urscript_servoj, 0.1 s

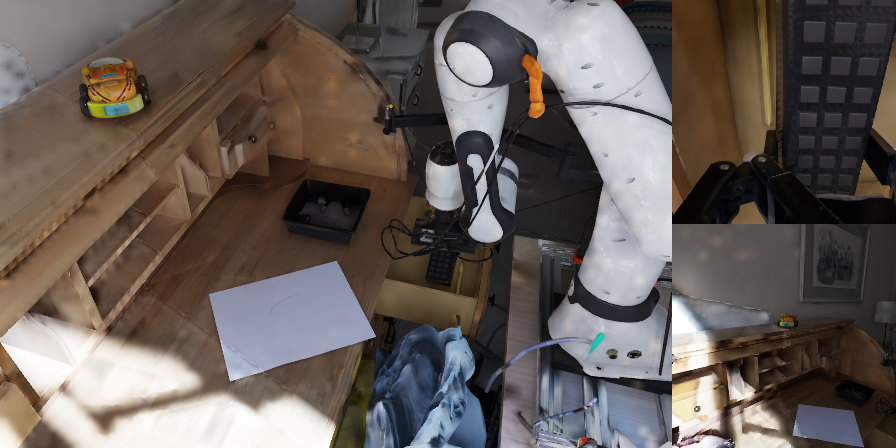R joints 5 37 -37 -155 -26 192 90, 285 -246 -68, -8 -28 -96, 100 0 -9, 60. Camera 266 716 803, 22 -73 -65, -96 -29 0
servoj([0.0915, 0.6517, -0.6516, -2.7109, -0.4558, 3.3438, 1.5782])
rq_move(69)

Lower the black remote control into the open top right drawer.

servoj([0.0523, 0.7341, -0.6069, -2.6606, -0.4435, 3.3808, 1.5969])
rq_move(193)
